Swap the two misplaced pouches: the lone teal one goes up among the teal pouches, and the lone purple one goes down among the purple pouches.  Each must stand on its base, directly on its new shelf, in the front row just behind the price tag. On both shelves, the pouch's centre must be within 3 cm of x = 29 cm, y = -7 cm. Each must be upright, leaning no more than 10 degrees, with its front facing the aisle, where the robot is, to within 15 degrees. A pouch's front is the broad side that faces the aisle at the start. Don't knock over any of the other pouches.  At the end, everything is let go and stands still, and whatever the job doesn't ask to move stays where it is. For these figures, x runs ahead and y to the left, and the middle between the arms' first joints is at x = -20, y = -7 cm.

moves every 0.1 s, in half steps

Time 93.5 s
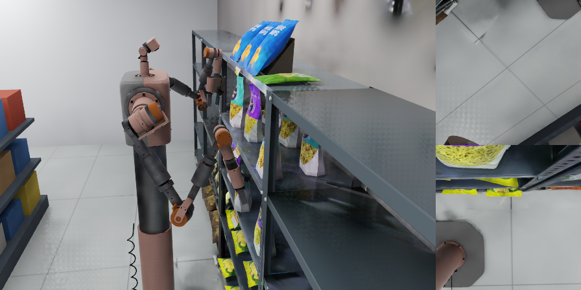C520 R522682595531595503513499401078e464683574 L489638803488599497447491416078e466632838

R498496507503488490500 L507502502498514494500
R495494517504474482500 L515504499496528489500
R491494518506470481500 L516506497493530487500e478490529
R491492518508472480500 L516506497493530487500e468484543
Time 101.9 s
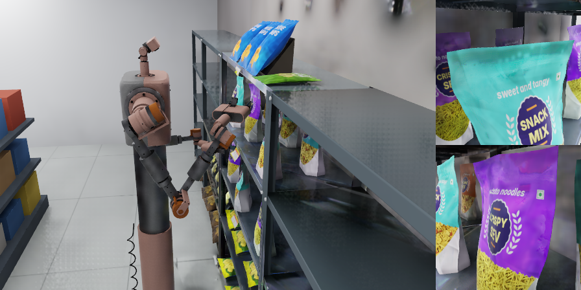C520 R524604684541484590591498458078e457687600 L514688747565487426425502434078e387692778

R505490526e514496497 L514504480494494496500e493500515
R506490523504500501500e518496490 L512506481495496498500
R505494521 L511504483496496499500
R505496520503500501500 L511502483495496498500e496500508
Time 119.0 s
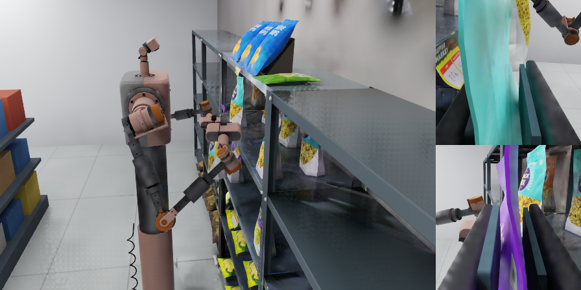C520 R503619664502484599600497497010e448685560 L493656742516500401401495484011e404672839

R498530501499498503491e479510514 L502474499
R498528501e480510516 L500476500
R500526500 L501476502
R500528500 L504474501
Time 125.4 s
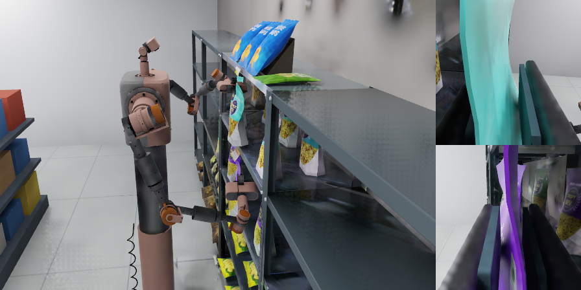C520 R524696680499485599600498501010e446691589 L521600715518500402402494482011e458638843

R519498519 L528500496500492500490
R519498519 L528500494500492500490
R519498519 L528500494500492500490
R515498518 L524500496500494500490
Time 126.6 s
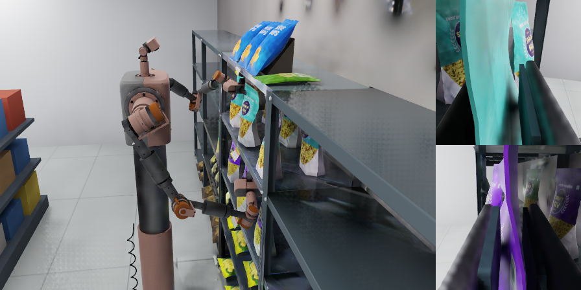C520 R534696689499485599600498500009e457688596 L533600714531500405405494469011e462633843

R502498506502500499491 L509498501
R499502503 L504502501
R498506501 L503506501
R498506501 L503508503
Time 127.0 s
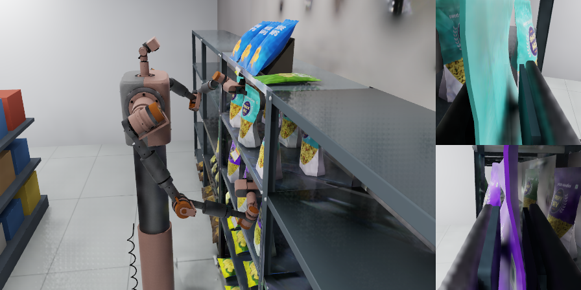C520 R535697689500484599600498500009e458687596 L534601714532501405405494468011e461632843

R498504501 L503508503
R496504501 L503506501
R496504501 L504506501
R496504501 L504506501
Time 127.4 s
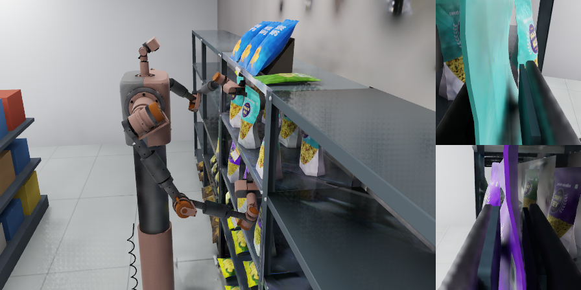C520 R535698690500484599600498500009e458687597 L534602714532501405405494468011e461633843

R496504499 L503504501
R496504499 L503502503
R498504501 L503502503
R498506501 L503504501
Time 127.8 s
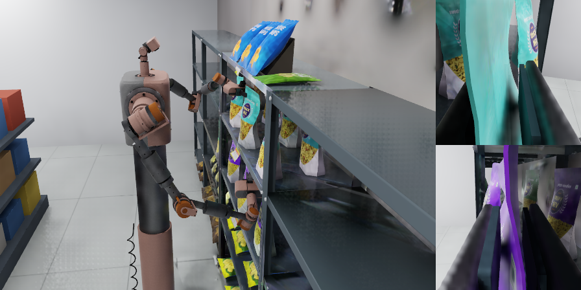C520 R535698689499483599600497500009e459687597 L534603714532500405405493468011e461634843

R496506501 L503504501
R496506501 L503506501
R496506501 L503506501
R496506501 L503506501e498492505
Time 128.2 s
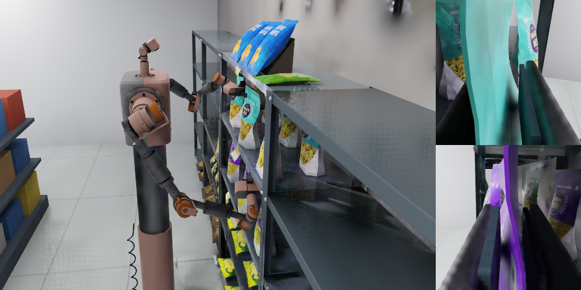C520 R535698689499483598600497500009e459687597 L534603714532500405405494468011e461634843

R496508501 L503506501e498492507
R496508501 L503506501
R496508501 L503506501
R496506501 L503504501
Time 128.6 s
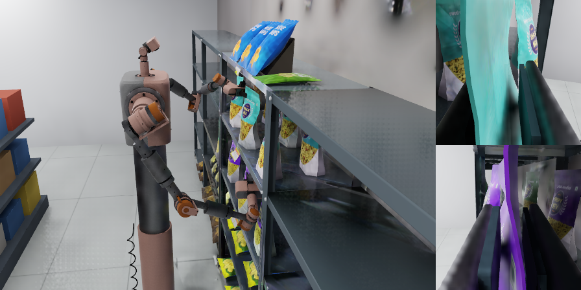C520 R535698689499482598600497500009e460687597 L534603714532499405405494468011e460634844

R496506501 L503502501
R496504501 L503502501
R496504499 L503502503
R498504501
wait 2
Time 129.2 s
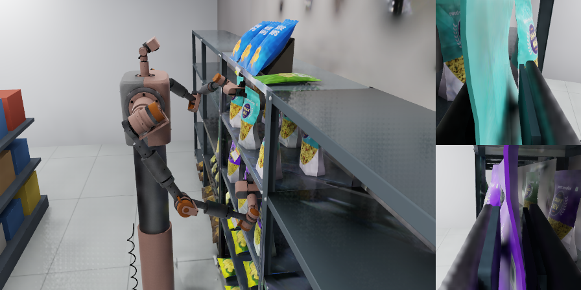C520 R535698689499482598600497500009e460687597 L534603714532499405405494468011e460634844

R498502501498500501540 L500502500499500498540
R498502501498500501540 L500500500499500498540
R499498498500500500538 L500500500501500502537
R499496498502500499515 L500500500500500500514
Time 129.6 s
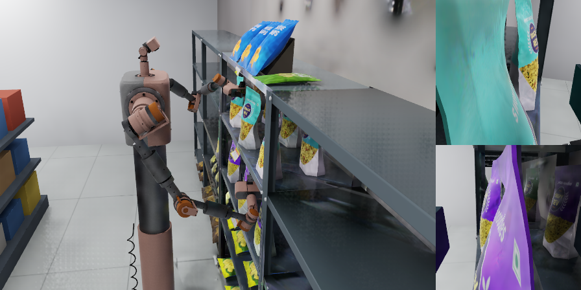C520 R535700690499484599600498500059e459687597 L534604714532499405405494468059e460634844

hold
hold
hold
hold
R495500491500504500516 L492500507499498498516
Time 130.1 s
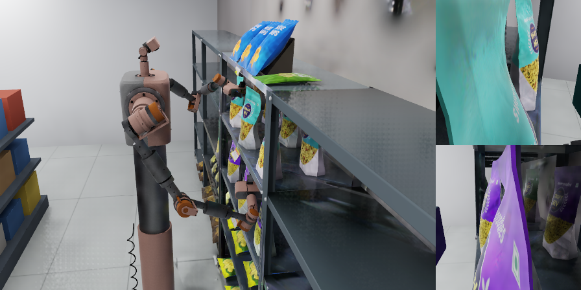C520 R534699690500483599600497500068e458687597 L534603714532499405405495468068e460634844

R489498481500506500516 L482498515499498496516
R483498476501508502500 L477500519498498494500
R485500476501508502500 L477500519498496494500
R485500476498508501500 L479498518496496495500
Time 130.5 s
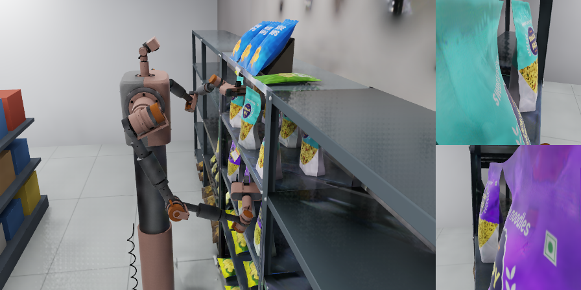C520 R531699685505483598600498495078e451690594 L529603718534496406406498466078e455635848

R485500476498508501500 L479500518498496494500
R486500477501506502500 L479500518498496494500
R486500477501506502500 L479500520494498496500
R487498475502506499500 L482498521492500496500
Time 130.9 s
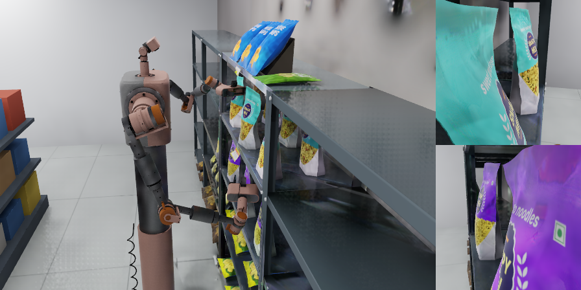C520 R529699681510483598599499490078e443691591 L525603722536492407407501464078e449638850

R489498474502506499500 L485498522491500499500e470526504
R488498477 L482498521491500499500e470524504
R484498478502504499500 L479498520491502499500
R484498478502504499500 L479496518493502498500
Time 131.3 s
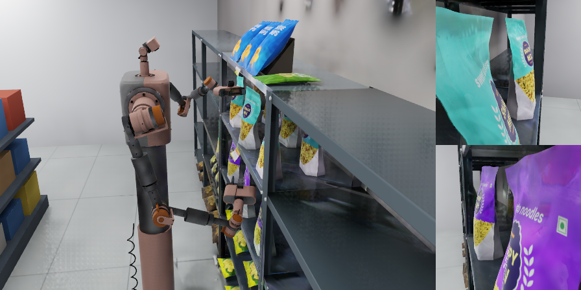C520 R526698676513482598599499487078e438692589 L522602726535486407407501464078e443644851

R484498480503504501500 L483498517494502500500
R485498482503504501500 L484498516496502499500
R486498486502504499500 L486498514496500499500
R489498487 L485498512495500498500
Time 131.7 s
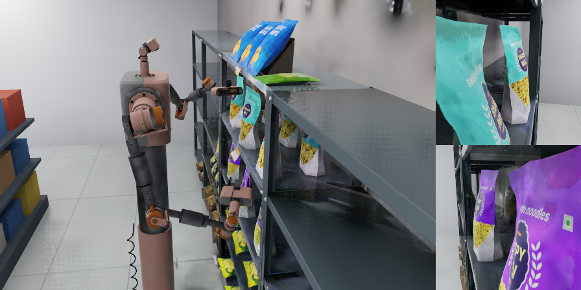C520 R523697672515480597599499484078e433692587 L518602729534482408406501465078e438649850

R489500487502502499500 L487498511495502498500
R490500489 L489498510
R494500494 L494498506e492496507
R497490491 L494490508
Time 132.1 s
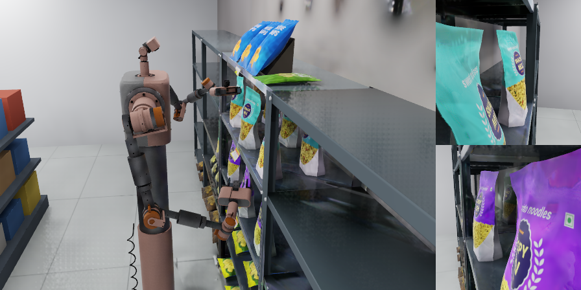C520 R521697671516480597599499483078e430693586 L516601731533480408406500466078e436651850

R499480485 L494480513
R500476483 L495476515
R498476484 L495476517
R498484488 L498484511
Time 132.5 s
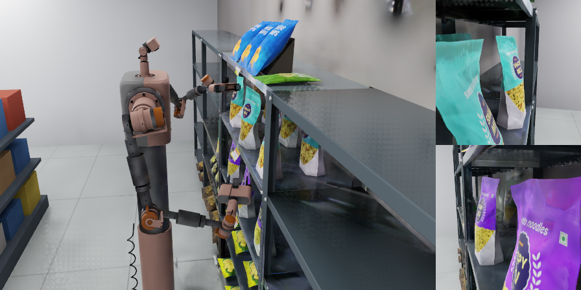C520 R521692668516480597599499484078e429692584 L515597734533480408406500466078e435647853

R500494494 L499494504
hold
Re497500510
Re497500510
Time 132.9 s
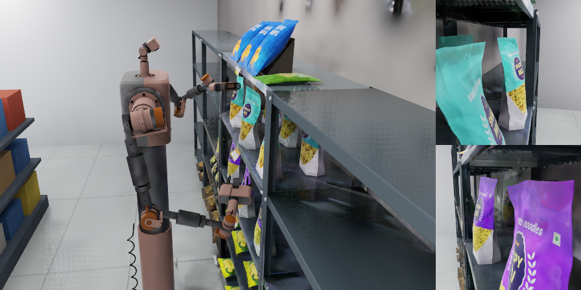C520 R522692666517480597599499483078e429692584 L515596734533480408406500466078e435646854

hold
hold
hold
hold
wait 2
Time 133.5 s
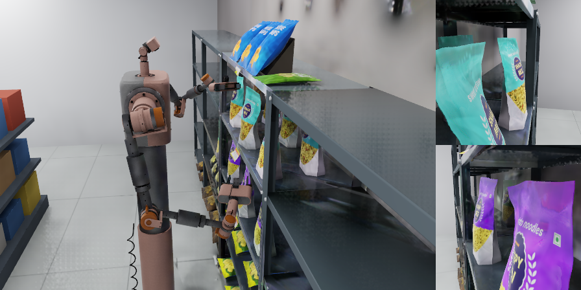C520 R522692666517480597599499483078e429692585 L515596734533480408406500466078e435646854

hold
hold
hold
hold
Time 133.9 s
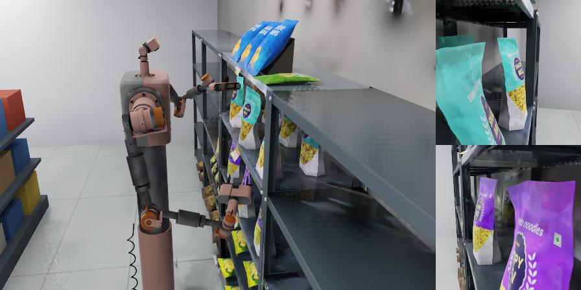C520 R521692666517480597599499483078e429692585 L515596734533480408406500466078e435646854

hold
hold
hold
hold
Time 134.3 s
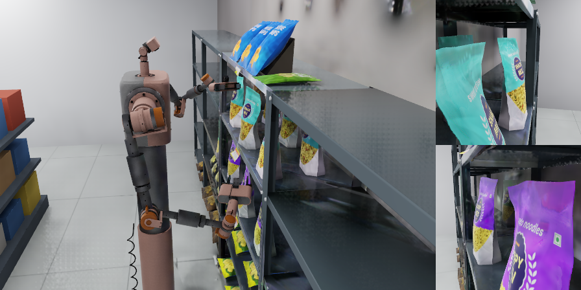C520 R521692666517480597599499483078e429692585 L515596734533480408406500466078e435646854

done
